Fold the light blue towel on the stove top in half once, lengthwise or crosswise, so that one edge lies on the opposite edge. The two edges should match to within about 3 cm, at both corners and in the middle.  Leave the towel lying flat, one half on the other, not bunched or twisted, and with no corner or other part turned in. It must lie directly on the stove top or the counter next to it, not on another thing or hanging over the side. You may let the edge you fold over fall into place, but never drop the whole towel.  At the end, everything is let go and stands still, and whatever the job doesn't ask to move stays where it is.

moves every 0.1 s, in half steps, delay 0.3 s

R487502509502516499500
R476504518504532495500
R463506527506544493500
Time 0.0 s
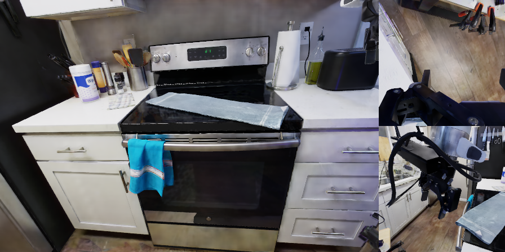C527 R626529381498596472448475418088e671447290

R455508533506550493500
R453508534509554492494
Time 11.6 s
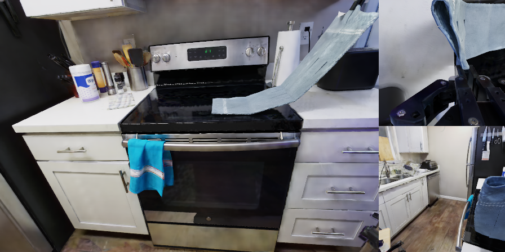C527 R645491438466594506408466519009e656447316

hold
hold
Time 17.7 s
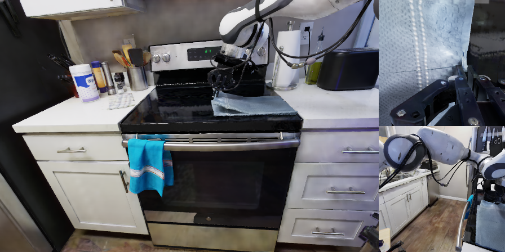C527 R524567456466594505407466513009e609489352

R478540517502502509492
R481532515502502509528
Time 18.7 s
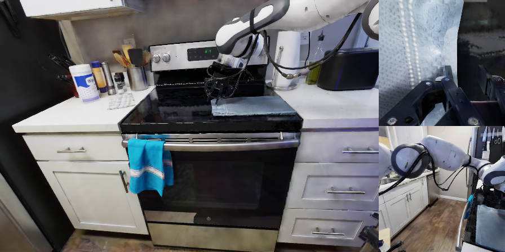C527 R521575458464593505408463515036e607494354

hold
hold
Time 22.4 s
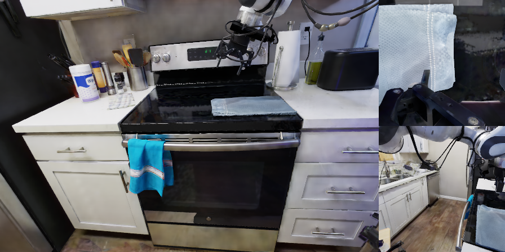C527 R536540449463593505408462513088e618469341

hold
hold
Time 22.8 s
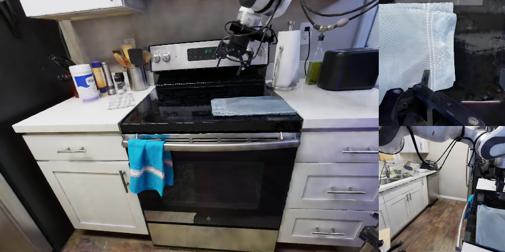C527 R536540449463593505408463514088e618469341

done
